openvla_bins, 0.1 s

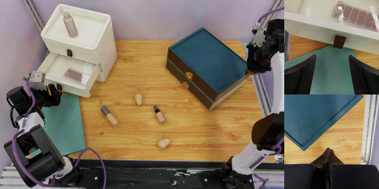R 410 -90 855, 4 4 100, 100 7 -4, 0. L -391 -10 969, 13 -58 80, 99 6 -11, 59. Camera 960, 0 -51 -86

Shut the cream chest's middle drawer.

128 128 128 128 128 128 0 130 122 134 129 129 130 176
